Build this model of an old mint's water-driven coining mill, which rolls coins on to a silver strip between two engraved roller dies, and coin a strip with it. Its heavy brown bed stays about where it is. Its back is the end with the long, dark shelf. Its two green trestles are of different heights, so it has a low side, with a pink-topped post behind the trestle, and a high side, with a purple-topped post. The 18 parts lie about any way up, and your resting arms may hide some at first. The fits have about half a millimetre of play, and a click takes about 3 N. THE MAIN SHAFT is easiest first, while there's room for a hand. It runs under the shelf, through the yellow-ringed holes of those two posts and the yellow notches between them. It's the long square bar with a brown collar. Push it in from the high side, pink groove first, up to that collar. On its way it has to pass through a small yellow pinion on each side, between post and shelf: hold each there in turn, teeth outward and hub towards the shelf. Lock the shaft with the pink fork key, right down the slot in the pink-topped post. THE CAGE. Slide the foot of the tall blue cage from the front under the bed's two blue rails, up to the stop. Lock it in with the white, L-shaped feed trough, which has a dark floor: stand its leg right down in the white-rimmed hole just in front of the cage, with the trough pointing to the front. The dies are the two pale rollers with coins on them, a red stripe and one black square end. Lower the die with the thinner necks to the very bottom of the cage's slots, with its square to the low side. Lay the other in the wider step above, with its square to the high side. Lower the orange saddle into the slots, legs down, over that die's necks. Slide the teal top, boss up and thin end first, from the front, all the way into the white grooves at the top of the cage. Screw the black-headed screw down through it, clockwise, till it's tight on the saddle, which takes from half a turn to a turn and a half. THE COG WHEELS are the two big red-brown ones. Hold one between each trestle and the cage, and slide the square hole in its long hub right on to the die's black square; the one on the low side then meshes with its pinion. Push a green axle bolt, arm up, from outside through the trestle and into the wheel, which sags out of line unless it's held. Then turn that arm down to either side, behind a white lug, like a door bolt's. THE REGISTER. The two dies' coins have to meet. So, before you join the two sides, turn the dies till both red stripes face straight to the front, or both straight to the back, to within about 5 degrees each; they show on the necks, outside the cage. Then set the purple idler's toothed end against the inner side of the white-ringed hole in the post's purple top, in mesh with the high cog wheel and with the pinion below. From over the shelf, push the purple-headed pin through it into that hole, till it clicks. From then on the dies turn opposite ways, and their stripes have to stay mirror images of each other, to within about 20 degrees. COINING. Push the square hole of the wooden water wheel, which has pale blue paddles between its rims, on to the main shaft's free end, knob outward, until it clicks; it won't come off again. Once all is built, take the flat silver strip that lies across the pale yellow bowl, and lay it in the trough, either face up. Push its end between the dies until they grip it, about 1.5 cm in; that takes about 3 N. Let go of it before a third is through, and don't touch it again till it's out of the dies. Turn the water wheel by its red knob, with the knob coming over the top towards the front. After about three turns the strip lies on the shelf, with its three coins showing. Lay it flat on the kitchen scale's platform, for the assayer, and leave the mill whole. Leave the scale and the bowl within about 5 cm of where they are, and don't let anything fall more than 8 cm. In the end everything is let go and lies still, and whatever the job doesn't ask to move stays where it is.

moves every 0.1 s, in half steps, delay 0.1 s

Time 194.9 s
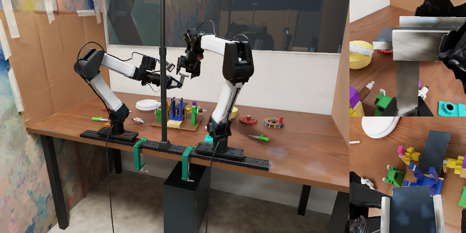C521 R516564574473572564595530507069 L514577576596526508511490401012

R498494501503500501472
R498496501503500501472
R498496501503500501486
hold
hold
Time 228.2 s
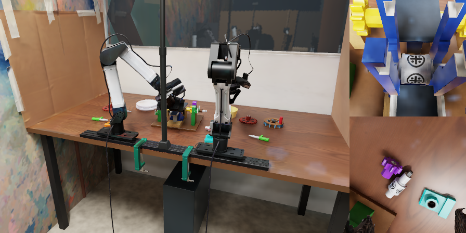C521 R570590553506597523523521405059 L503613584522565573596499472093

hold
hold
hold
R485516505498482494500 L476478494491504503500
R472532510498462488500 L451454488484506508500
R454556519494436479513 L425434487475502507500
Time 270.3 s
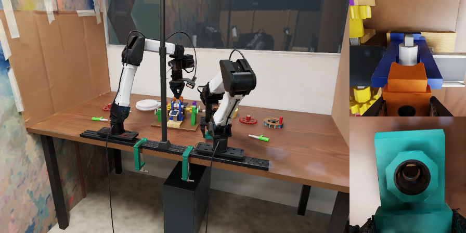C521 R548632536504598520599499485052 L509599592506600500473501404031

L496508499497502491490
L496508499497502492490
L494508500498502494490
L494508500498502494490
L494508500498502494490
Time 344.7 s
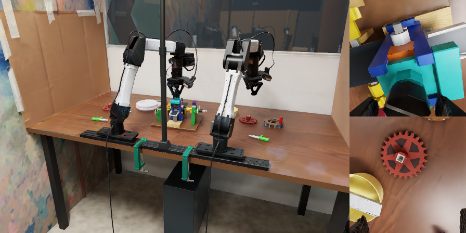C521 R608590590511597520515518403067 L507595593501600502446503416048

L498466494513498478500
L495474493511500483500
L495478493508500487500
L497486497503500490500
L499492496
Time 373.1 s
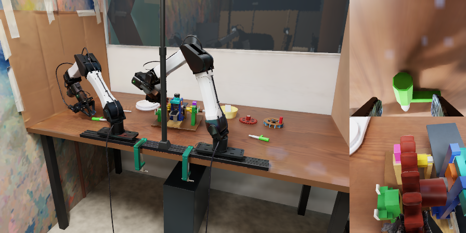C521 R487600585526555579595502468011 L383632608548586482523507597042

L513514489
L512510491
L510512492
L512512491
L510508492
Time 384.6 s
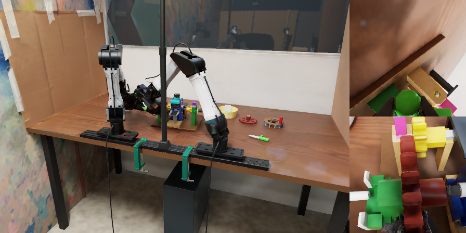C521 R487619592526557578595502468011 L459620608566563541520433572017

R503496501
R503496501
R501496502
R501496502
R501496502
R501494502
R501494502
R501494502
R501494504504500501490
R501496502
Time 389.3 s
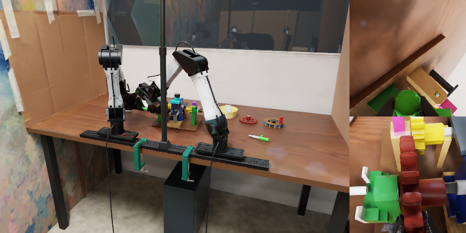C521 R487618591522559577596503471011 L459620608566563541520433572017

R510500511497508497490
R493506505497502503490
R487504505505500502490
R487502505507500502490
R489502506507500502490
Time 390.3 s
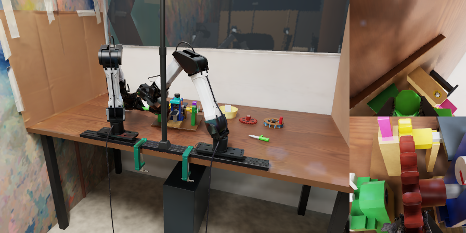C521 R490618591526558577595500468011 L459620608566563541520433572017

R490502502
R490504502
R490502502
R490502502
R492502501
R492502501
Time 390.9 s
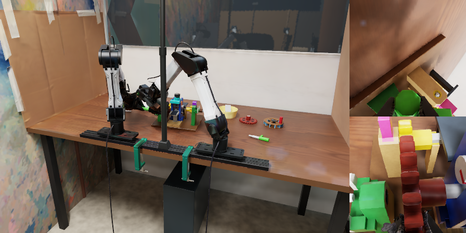C521 R490618591527556578595500467011 L459620608566563541520433572017

R492500501
R492500501
R492500501
R492500501
R492500501
R492500501
R492500501
R492500503
R499494504494500506490 L502500499497500499490
R505490507489502510490 L504498501497502497490
R505490509490502512490 L504498501
R505490509486502514490 L505496502496502495490
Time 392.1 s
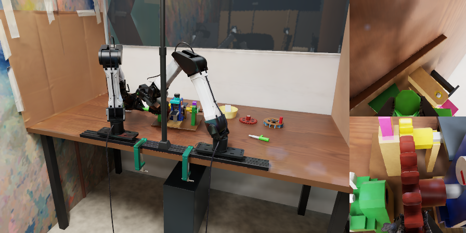C521 R490618591527558577595498467011 L459621607566564540520434572017

R505492509482502515490 L507492502497502492490
R505492509478502516490 L509490501497504491490
R507494508477502519490 L511488500497504491490
R507494508475502520490 L510486503499504492490
R506496506475504520490 L506484511502502495490
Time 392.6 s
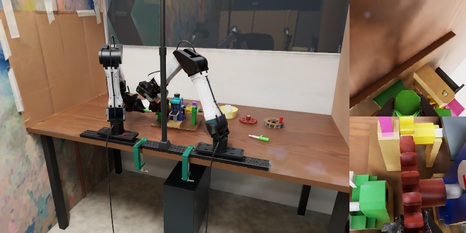C521 R490618592526566570595497468011 L460622606568564536519437575017

R507496508475504518490 L504484511
R507496508475504518490 L504484511
R506496506476502517490 L504484511
R506498506478502514490 L502486512
R506498504479502512490 L501490508
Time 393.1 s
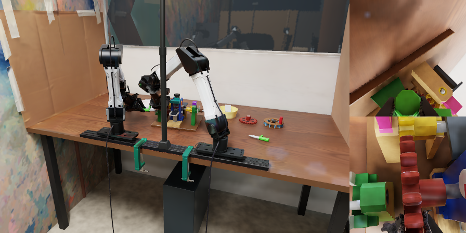C521 R490617592522578559595498468011 L461621606569562536519436575017

R505498502481502511490 L501494504
R504500501488502507490
R504502501493500505490
R504504501
R504502501
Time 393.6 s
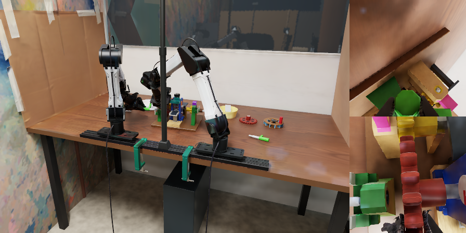C521 R490616592519583553594500467011 L461620607570562536518436574017

R504502501
R504502501
R504502501
R504502501
R504502501
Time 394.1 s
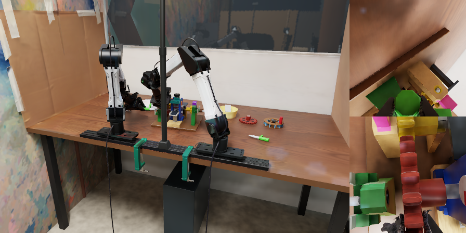C521 R490616592518583552594500467011 L461620607570562536518436575017

hold
R504502501
R504502501
R504502501
R504502501 L502500499503500501490
R504502501 L503500497504500501490
R504502501 L503500497
R504502501 L502502495506498500490
R504502501 L502506493
R504502501 L502512487502498499490
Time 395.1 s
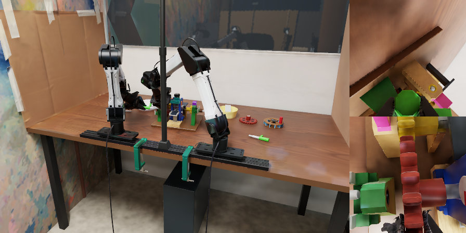C521 R490616592518584552595500467011 L461619608570560539518433572017

R504502501 L503516484
R504502501 L504514482500498500490
R504502501 L507512483502498499490
R504502501 L508514482502498499490
R504502501 L510516481502498499490
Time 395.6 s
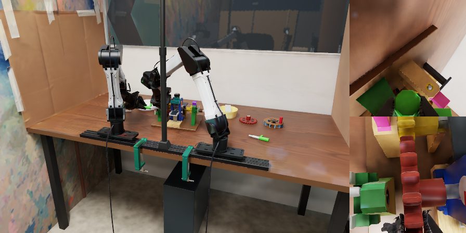C521 R490616592518584552595500467011 L462618609570558542517430569017

R504502501 L515516477501498497490
R504502501 L518516474501500496490
R504502501 L523516470498502494490
R504502501 L525516470498504494490
R504502501 L529516468498506494490
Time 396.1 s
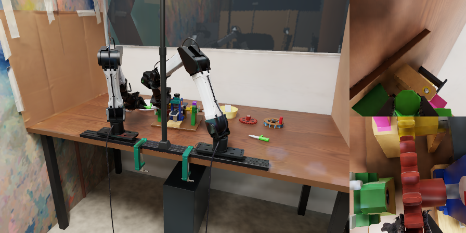C521 R490616592518584552595500467011 L462618609568556548515425565017

R504502501 L531516468497506492490
R504502501 L533516467497508492490
L535514468497510491490
L537510467498512490490
L539508467494514489490
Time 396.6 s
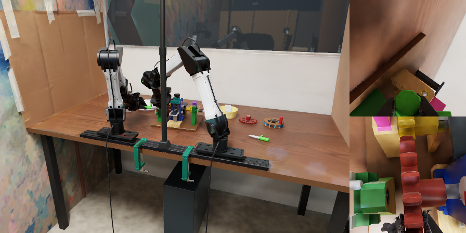C521 R490616593518584552595500467011 L463619610565554553514422561017

L543506465488514491490
L544510463484514491490
L545512460482514492490
L545510460483518489490
L543508461488520490490
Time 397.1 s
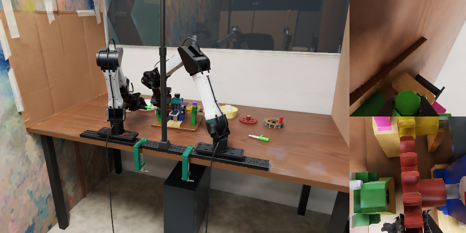C521 R490616593518584552595500467011 L463619610562556554513424564017

L545508460490522489490
L545506460491522488490
L545506460491522488490
L545506460491522486490
L545506460491522486490
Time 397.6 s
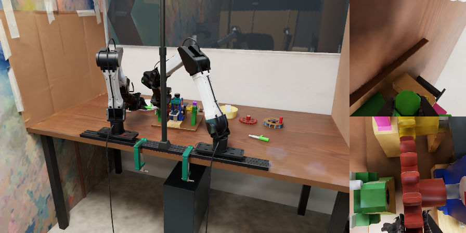C521 R490616593518584552595500467011 L463619610562557554513425565017

L545506460491522486490
L545506460491522486490
L545506460491522486490
L545506460491522486490
L545506460491522486490
L545506460491522486490
L500500500500500500490
hold
hold
L504500499
hold
L500500500
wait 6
L491496503501500502490
L481494507
L477498502498500505490
L473504497494498513490
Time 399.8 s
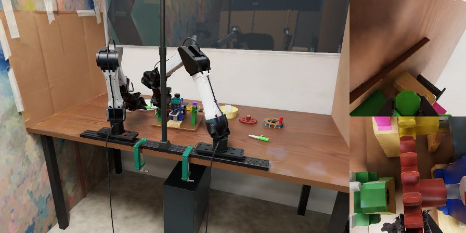C521 R490616593518584552595500467011 L462619610563558552513426567017

L481508494495500515490
L484506497499500515490
L484500504503498514490
L488502502504496511490
L492502503504496511490
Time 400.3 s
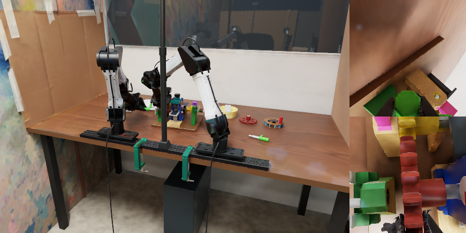C521 R490616593518584552595500468011 L462621607562563546517432571017

L495504504503494509490
L497504503503494509490
L495504504503492508490
L492504503503494508490
L492504501502494506490
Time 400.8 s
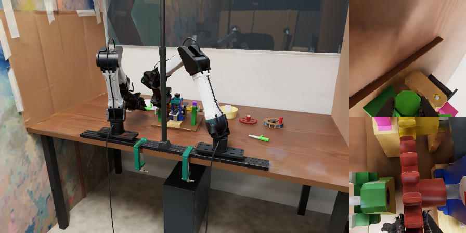C521 R490616593518584552595500468011 L462620608561564547518431570017

L494504500502494506490
L494504500502494506490
L493506498499494504490
L492510496
L494512494
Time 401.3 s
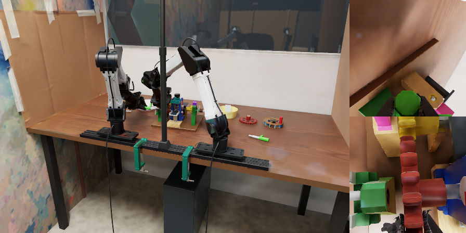C521 R490616593518584552595500468011 L462619608559564549518430569017

L496510495
L499506496
hold
hold
hold
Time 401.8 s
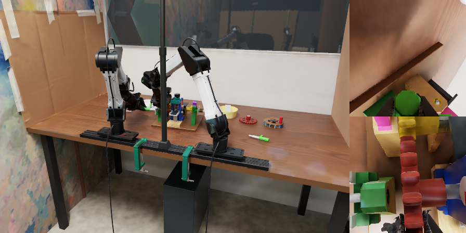C521 R490616593518584552595500468011 L461621608558566549518432571017

hold
L505500496
L510502492
L512500493
L511500496
L508498499
L506500500
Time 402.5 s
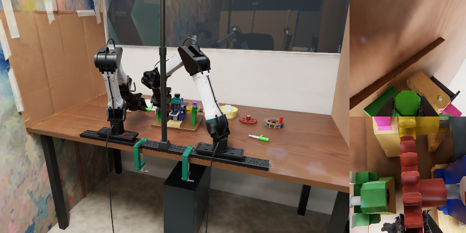C521 R490616593518584552595500468011 L463621607558565548519431570017

hold
hold
hold
hold
hold
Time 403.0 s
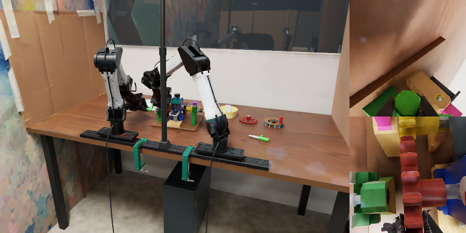C521 R490616593518584552595500468011 L464621607558566549518432571017

L506500498
L511500494
L514500493
L513500495
L511500496
L511500496
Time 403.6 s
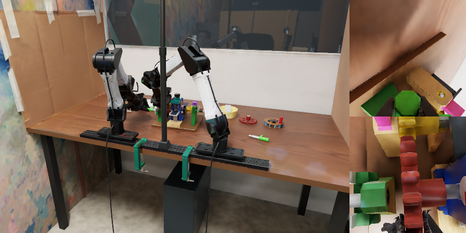C521 R490616593518584552595500468011 L466621606558565549519431570017

L513500495
L514500497
L510500498
L506500498
hold
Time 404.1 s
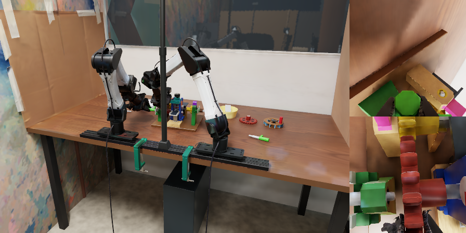C521 R490616593518584552595500468011 L468621606557566549518431570017

hold
hold
hold
L506500498
L511502494
L514502493
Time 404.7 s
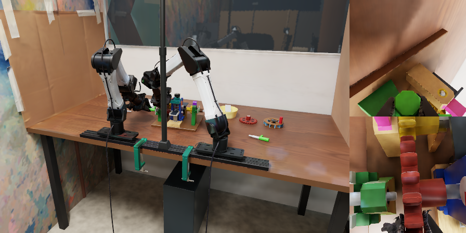C521 R490616593518584551595500468011 L469621605557566549518431570017

L512504491
L512502493
L512502493
L515502495
L518500496
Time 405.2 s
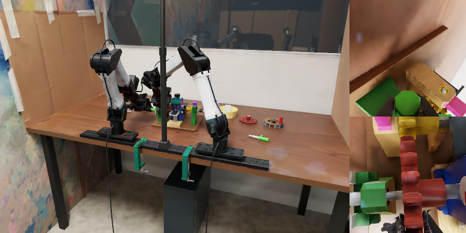C521 R490616593518584551595500468011 L470621605557565550518431570017

L516500496
L516500496
L516500496497504497490
L516500496497506497490
L516500496497506497490
L516500496499506496490
L516500496499506496490
L515500495497506497490
L515500495497506497490
L516498496497506497490
L516500496497506497490
L516500496497506497490
L516498496499506496490
R502500499 L514500497502506495490
R501498502 L513502500506504494490
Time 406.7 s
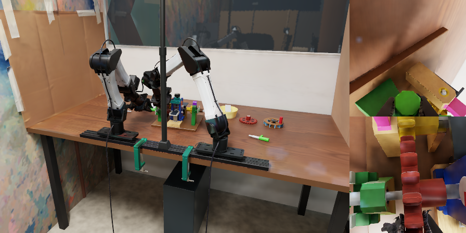C521 R491616593518584551595500468011 L471621605555566551517431570017

R501496504 L513502500510504492490
R501496504 L512502498510504492490
R501496502 L511504496499504496490
R501496502 L511504494489504500490
R501498502 L513502495484506502490
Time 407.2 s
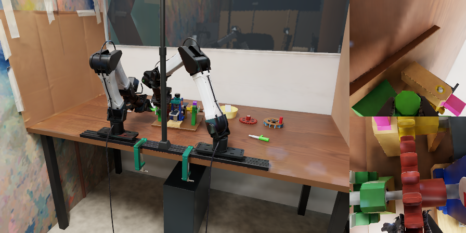C521 R491616593517584551595500467011 L471621605557560556516426565017

L517502494482508502490
L517500494491508499490
R501500502 L518500496501508496490
L518500496501506496490
L517502494499506496490
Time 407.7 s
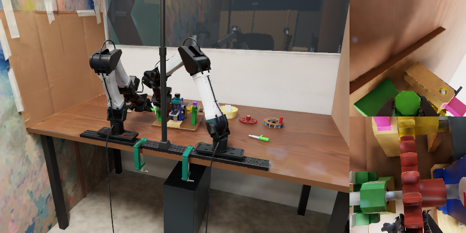C521 R491616593517584551595500467011 L471621605556564553516429568017

L515502495497506497490
L515502495497506497490
L517500494497506497490
L517502494497506497490
L515500495497506497490
L515500495497506497490
L517500494499506496490
L517500494499506496490
L515502495497506497490
L515502495497506497490
L517500494497506497490
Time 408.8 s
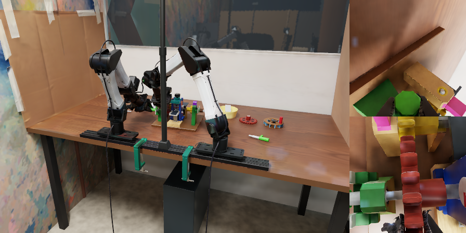C521 R491616593517584551595500467011 L471621605556563553516428568017

L517500494497506497490
L515500495497506497490
L509500497504508494490
L503498497512510491490
L504498494505510492490
L507500491494510496490
L511500490487510498490
L513498489481512500490
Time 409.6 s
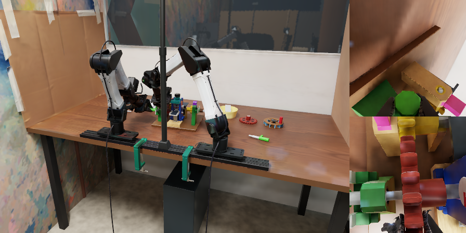C521 R491616593517584551595500467011 L471621605557561555516426565017

L515498488487510498490
L515498488494510496490
L515500488504510492490
L515502488510510492490
L517498489510510492490
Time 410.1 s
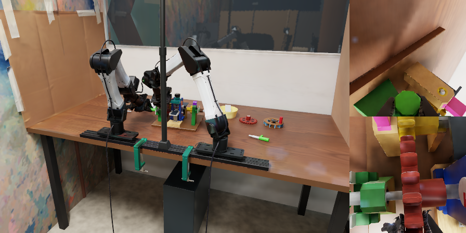C521 R491616593517584551595500467011 L471621605557563554516428567017

L519494493506510494490
L516496492496510495490
L516500490489508498490
L516498490490508497490
L516498492492508496490
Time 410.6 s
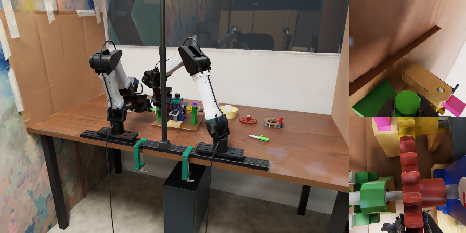C521 R491616593517584551595500467011 L471621605557561555516426566017

L516498492495510498490
L516498492495510498490
L516498492495510498490
L516498492495510498490
L514498493497508497490
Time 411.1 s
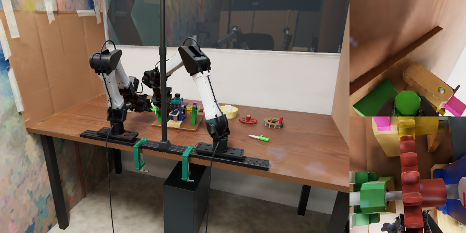C521 R491616593517584551595500467011 L471621605557562554516427567017

L514498493499508496490
L514498493499508496490
L514498493499508496490
L514498493499508496490
L514498493499508496490
L514498493499508496490
R500502500 L512498493502508495490
R500504500 L511496496508508493490
R500506500 L511498494504508494490
R499506498 L510500492497506497490
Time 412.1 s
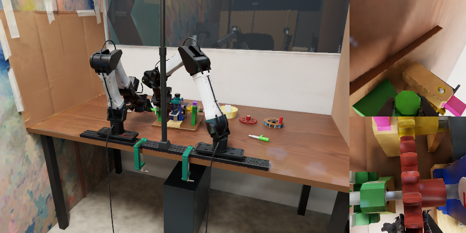C521 R491616593517584551595500467011 L471621605557561554516427566017

R499506498 L510500492490506497490
R499506498 L510498492487506498490
R499506498 L512498493491506499490
R497508499 L512496493497506497490
R497508499 L512496493506506494490
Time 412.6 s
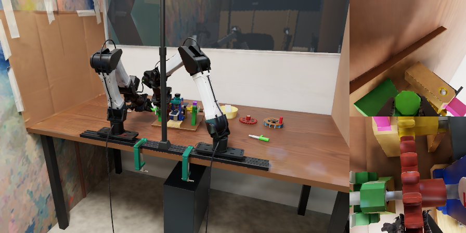C521 R491616593518584551595500467011 L471621605557564552517430569017

R499508498 L512496493512506491490
R497506499 L514496493512506491490
R497506499 L517494494508506493490
R497506499 L514496491499506496490
R499504498 L513500489493506498490
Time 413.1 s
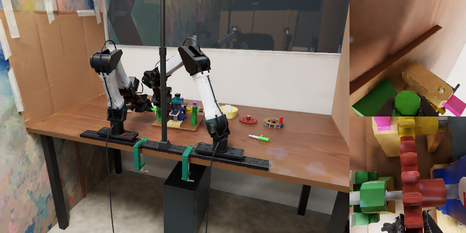C521 R491616593518584551594500467011 L471621606557561554516426566017

R499504498 L514498491493506498490
R499504498 L512498491497506497490
R499504498 L512498491499506496490
R499504498 L510498492499506496490
R499504498 L510498492499506496490
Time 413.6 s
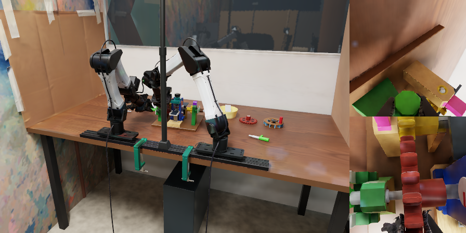C521 R491616593518584551594500467011 L472621605557563553517428567017

R499504498 L510498492499506496490
R499504498 L510498492499506496490
R499504498 L510498492499506496490
R499504498 L510498492499506496490
R499504498 L510498492499506496490
R499504498 L510498492499506496490
R499504498 L510498492499506496490
R499504498 L510498492499506496490
R500504500 L510498492499506496490
R501502502 L510498492499506496490
R501502502500500500514 L510498492499506496490
R501502502500500500510 L510498492499506496490
R502502499498500501507 L508498493499504496490
R500502487494498500500 L506498494
R495502485494496502500 L506498494
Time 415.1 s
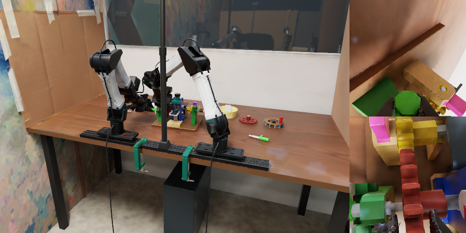C521 R492616595519582554594500466021 L472621605557563553517428567017

R495502485494496502500 L506498494
R495502487494496502500 L506498494
R487482477495496504500 L508498493504504494490
R481466471498496505500 L510498492508504493490
R477456477503496508500 L510498492509504495490
R473442478505498509500 L508498493501504496490
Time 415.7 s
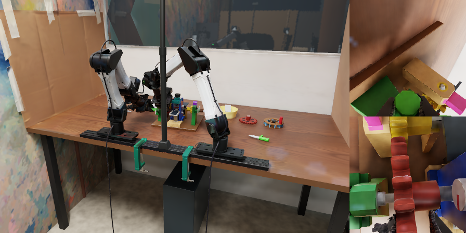C521 R492617592521584550594497467021 L473621605558561554517426565017

R478438480505500509500 L506500494497502497490
R477436485508502510500 L506498494495502498490
R480440492509502512500 L507498495495502498490
R481448500510502511500 L508498493491502499490
R482452504510502511500 L507500491485504501490
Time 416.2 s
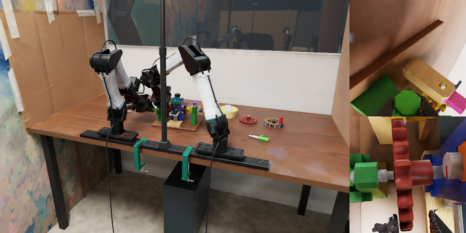C521 R491614588521585548595495468021 L473621605558561553517427566017

R482456504510502511500 L509498490490504502490
R482454504510502511500 L512496491499504498490
R482456504510502511500 L512500491507504495490
R483460506510502509500 L511502490511504494490
R489474506506500506500 L506500494511502494490
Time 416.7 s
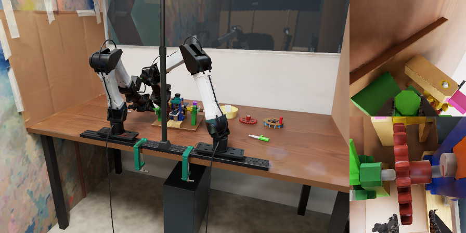C521 R490610588519585550594498467021 L474621605558563552518428567017

R497492503 L506496498507500495490
L503498497497500499490
L502502493489500500490
L502500495492500501490
L505498496497500499490
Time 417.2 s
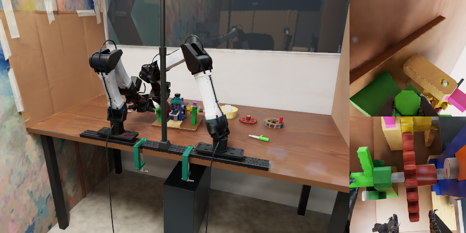C521 R489608588517584552594501467021 L475621604559562552517428567017

L503498497
L503498497
L503498497
L503498497
L503498497
L503498497
L503498497
L503498497
L503498497
L503498497
L503498497
L503498497
L503498497
R505476490498498501500 L503498497
R507448478496496501500 L503498497
R500422470495490504500 L503498497
R480396473498486511500 L503498497
